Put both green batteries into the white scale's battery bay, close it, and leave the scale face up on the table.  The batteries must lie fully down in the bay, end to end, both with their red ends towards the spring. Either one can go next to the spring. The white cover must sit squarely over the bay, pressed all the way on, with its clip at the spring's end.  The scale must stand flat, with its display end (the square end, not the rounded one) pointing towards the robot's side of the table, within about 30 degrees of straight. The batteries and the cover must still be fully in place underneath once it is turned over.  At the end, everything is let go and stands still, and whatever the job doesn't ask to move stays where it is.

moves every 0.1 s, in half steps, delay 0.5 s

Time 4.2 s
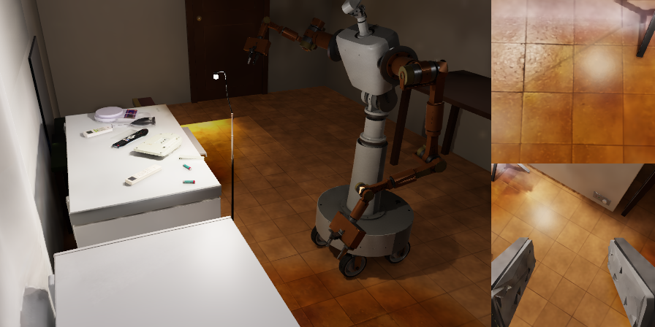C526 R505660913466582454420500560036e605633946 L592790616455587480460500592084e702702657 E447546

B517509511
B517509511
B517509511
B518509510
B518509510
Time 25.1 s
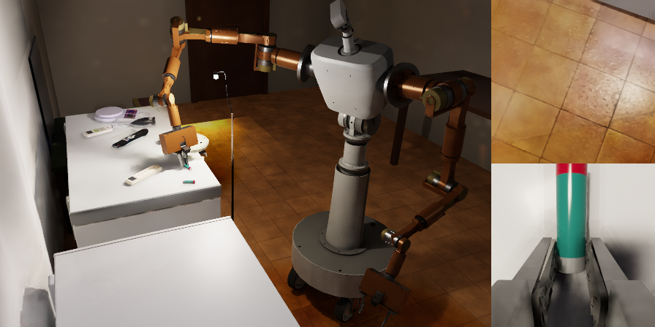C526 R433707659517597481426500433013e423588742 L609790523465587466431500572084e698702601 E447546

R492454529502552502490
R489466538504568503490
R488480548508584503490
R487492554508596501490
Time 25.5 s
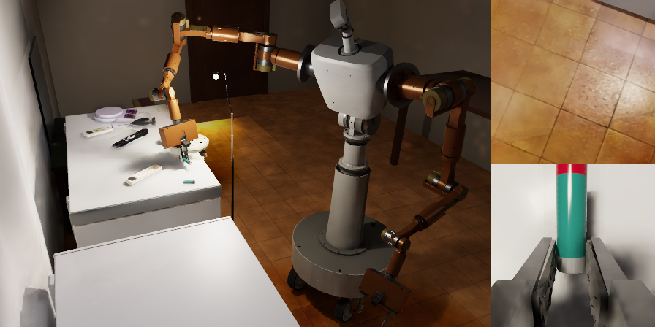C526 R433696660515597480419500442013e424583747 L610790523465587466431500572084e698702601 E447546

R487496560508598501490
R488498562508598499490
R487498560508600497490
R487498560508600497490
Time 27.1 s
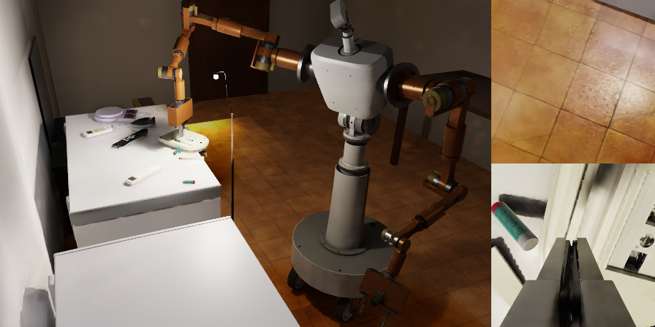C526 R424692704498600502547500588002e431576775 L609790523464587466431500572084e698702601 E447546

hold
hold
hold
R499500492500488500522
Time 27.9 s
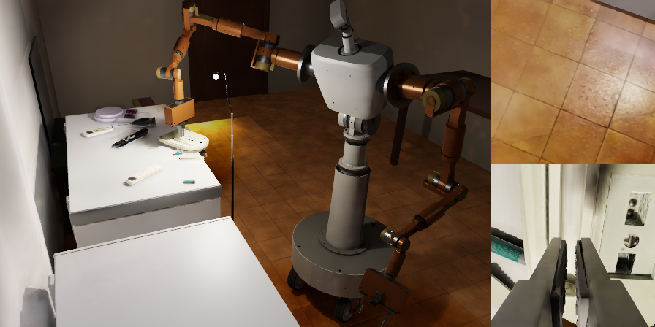C526 R424692705499600502553499585003e431576776 L609790523464587466431500572084e697702601 E447546

R492514451500406500500
R494512452500416498500
R495510458500428500500
R496508472500450500500
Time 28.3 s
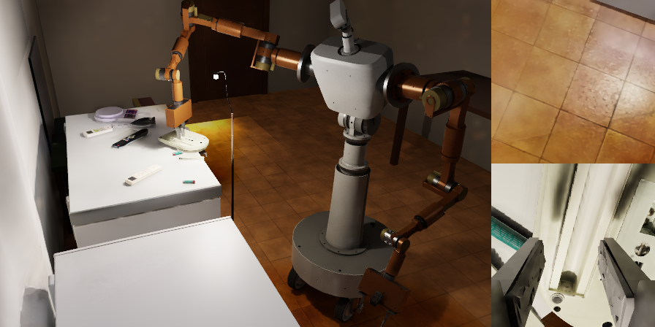C526 R424693701500600501525499597026e430576771 L609790523464587466431500572084e697702601 E447546

R498506482500468500500
R499502492500486500500
hold
hold
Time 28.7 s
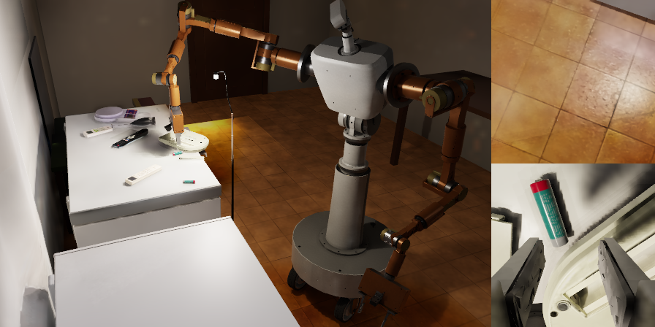C526 R422696692500600501462499593026e427576762 L609790523464587466431500572084e697702601 E447546

hold
R498510500
R498518502
R498532502
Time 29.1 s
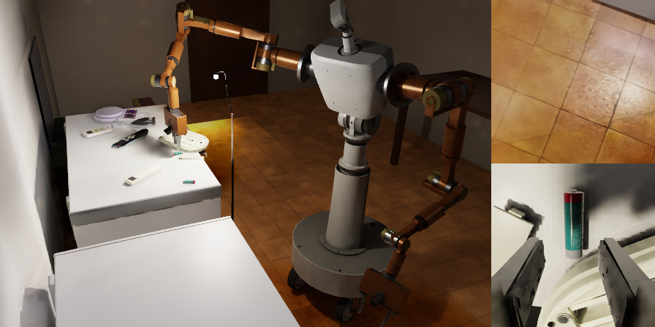C526 R422696689500600501449499586026e426576758 L609790523464587466431500572084e697702601 E447546

R498540502
R498538502
R500534502
R500524502
R500514502
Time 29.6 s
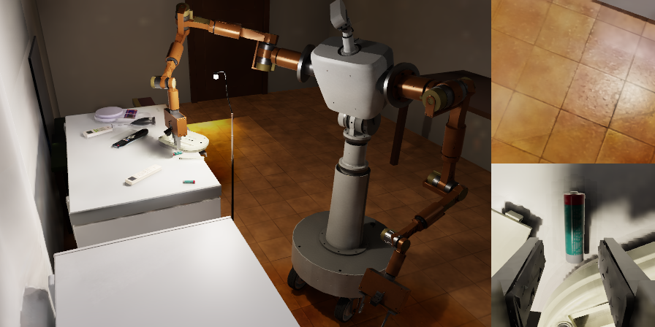C526 R422701689500600500450500586026e426578756 L609790523464587466431500572084e697702601 E447546

R500506500
hold
hold
hold
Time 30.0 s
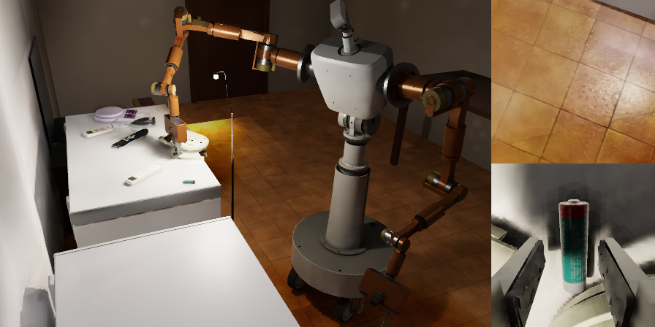C526 R421707689500600500450500586026e425580754 L609790523464587466431500572084e697702601 E447546

R500500500500500500486
R500500500500500500486
R500500500500500500495
hold
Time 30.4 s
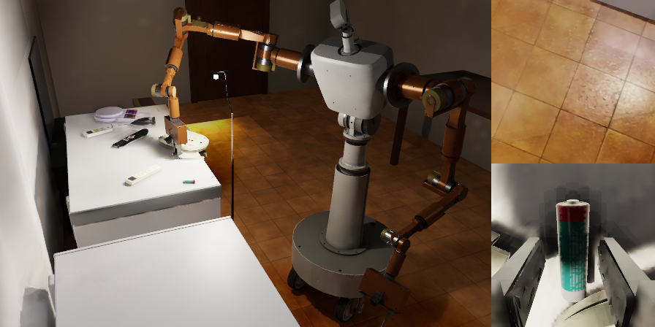C526 R421707689500600500450500586026e425580753 L609790523464587466431500572084e697702601 E447546

hold
hold
R500500500500500500493
R500500500500500500493
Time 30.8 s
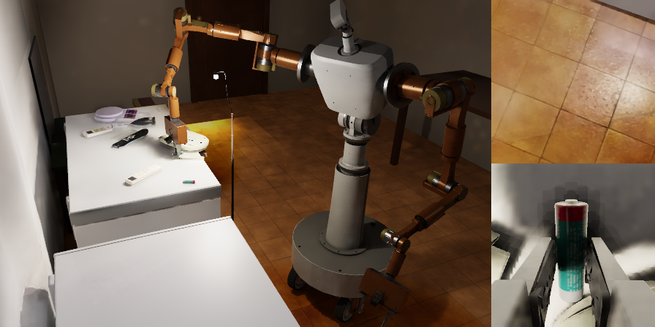C526 R421707689500600500450500586014e425580753 L609790523464587466431500572084e697702601 E447546

R500500500500500500494
R500500500500500500494
R500500500500500500494
R502488500
R502474500
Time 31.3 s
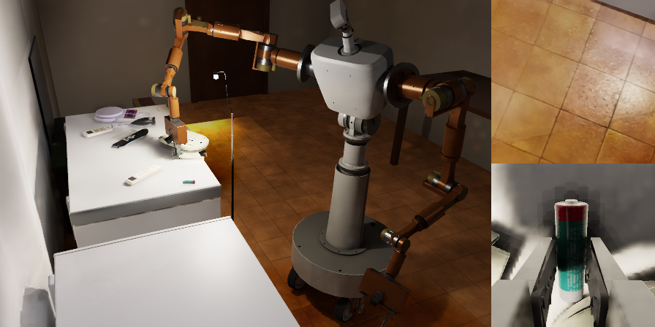C526 R421707689500600500450500586013e425580753 L609790523464587466431500572084e697702601 E447546

R500452498
R498436496
R497440508500520500490
R496450519500538500490
R498470534500562500490
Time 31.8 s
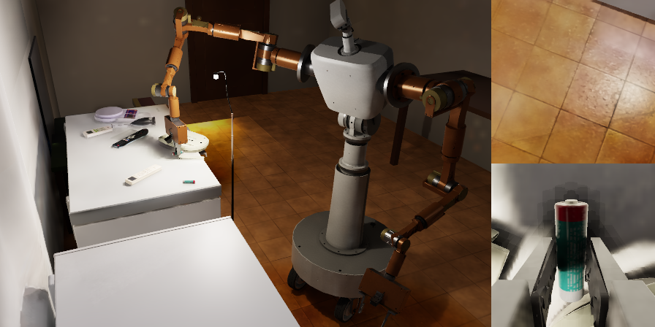C526 R422704690500600501449499586013e425578756 L609790523464587466431500572084e697702601 E447546

R500486546500582500490
R501496554500590500490
R501500556500592500490
R502504548500580500490
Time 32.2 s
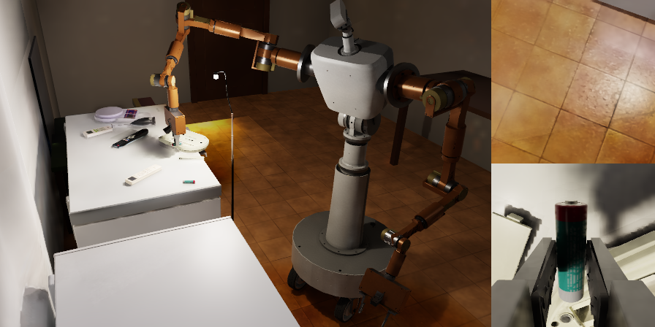C526 R421693692500600501469499595013e428576763 L610790523465587466431500572084e698702601 E447546

R501508538500566500490
R501510524500540500490
R502512514500520500490
R501506506500508500490
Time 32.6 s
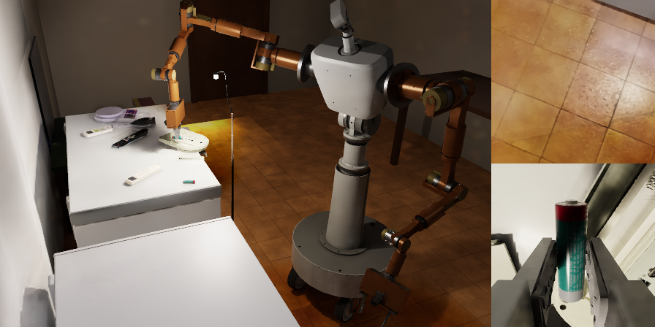C526 R421692702501600501534499594013e430576773 L610790523465587466431500572084e698702601 E447546

hold
hold
hold
R500504500
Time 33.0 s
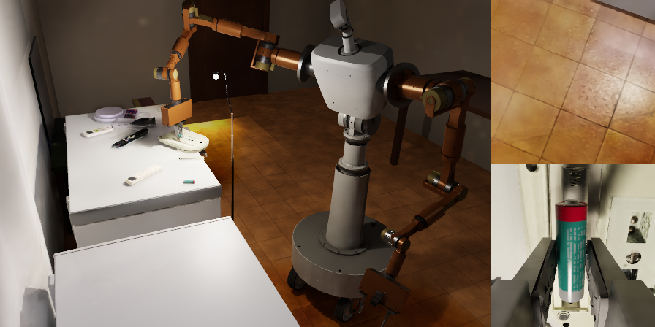C526 R421694707501600501558499581013e432577778 L609790523464587466431500572084e697702601 E447546

R498508498
R498516500
R498520500
R498518500500498502490
R498516500
R500512500
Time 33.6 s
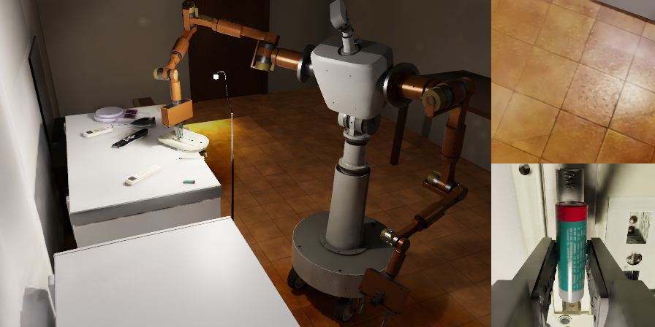C526 R421695707501600501559499581013e432577778 L609790523464587466431500572084e697702601 E447546

R500506500
R500502500500500500514
R500502500500500500505
hold
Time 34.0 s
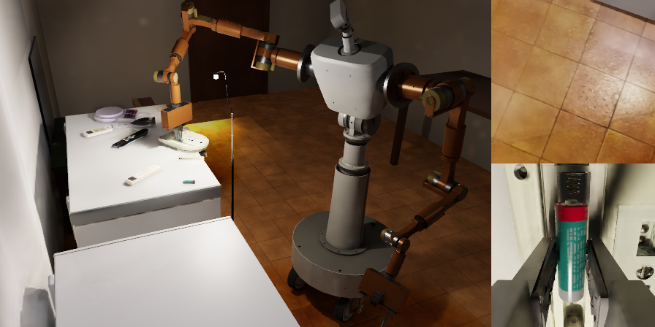C526 R420698707500600501558499581013e431578776 L609790523464587466431500572084e697702601 E447546

hold
hold
hold
hold
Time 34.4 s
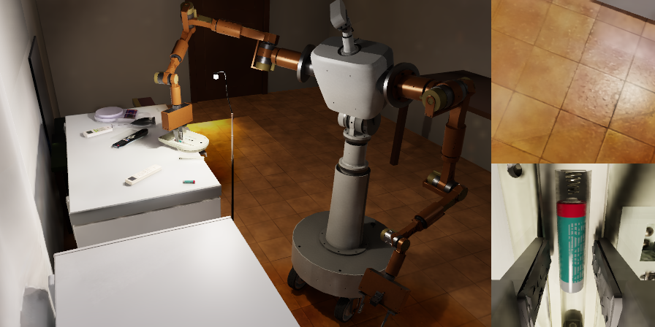C526 R421699707500600501558499581021e431578776 L609790523464587466431500572084e697702601 E447546

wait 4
R502490498
R504480498500496500500
R504476483500480502516
R506476469500466502516
R508476453501444504505
R510478440501428506500
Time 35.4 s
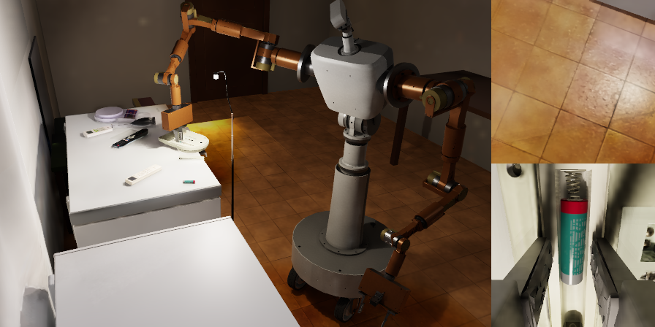C526 R421698707500600501558499582018e431577775 L609790523464587466431500572084e697702601 E447546

R513488426499410506500
R513496418499398506500
R515500413499396506500
R515500413497396506500
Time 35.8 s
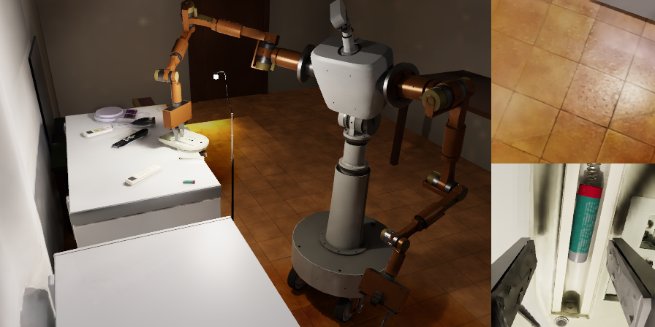C526 R422694701497600501529500596034e430576770 L609790523464587466431500572084e697702601 E447546

R517500413495396507500
R517500413495396507500
R517502413493396505500
R519502413492394503500
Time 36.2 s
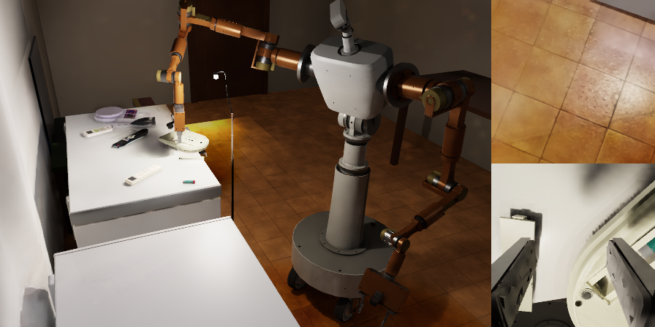C526 R425692686494600497464501593034e428574760 L609790523464587466431500572084e697702601 E447546

R519502415494396501500
R519502415494396499500
R519502417494396497500
R519502417494398497500
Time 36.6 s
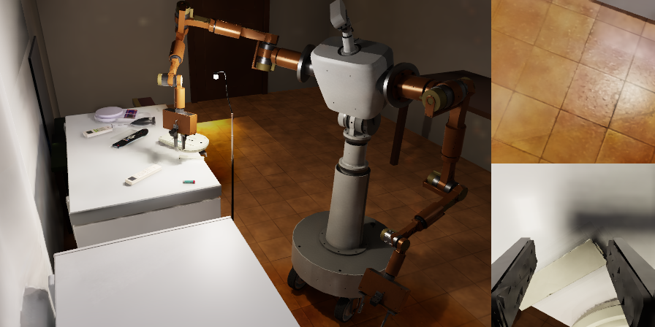C526 R428692668495599487408501538034e426576747 L609790523464587466431500572084e697702601 E447546

R519502415493398495500
R521504415495396493500
R520510425497408494500
R519514433497420494500
